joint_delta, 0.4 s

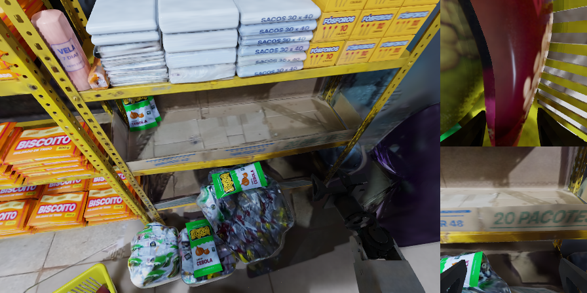R joints 25 -12 -6 118 -12 -13 10, 497 -273 637, 97 17 -17, 18 -98 0, 84. L joints -4 29 -55 -12 89 8 39, 71 458 52, 28 -32 -90, 46 -78 42, 47. Torso joints -546. Base. Camera 164 59 1229, 60 0 -80, 0 -100 0

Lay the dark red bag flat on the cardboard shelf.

R500500499506499494500499 L526476440557546495522491 T499
